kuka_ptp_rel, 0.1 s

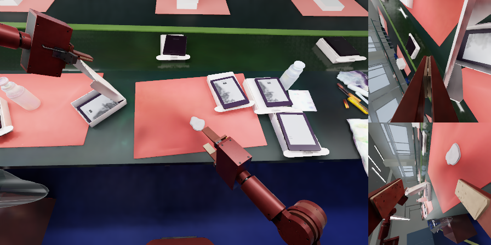R joints 131 -94 -102 -109 25 41 62, 597 -93 107, 83 48 -28, -24 -14 -96, 74. L joints -58 51 33 -70 43 -35 -53, 838 282 216, 50 -50 -71, -50 50 -71, 0. Base. Head 0 60. Camera 402 -2 560, 50 -4 -87, -3 -100 3

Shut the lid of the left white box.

L: PTP_REL {A1 0.17, A2 -0.80, A3 0.00, A4 -0.88, A5 0.40, A6 0.44, A7 0.08}
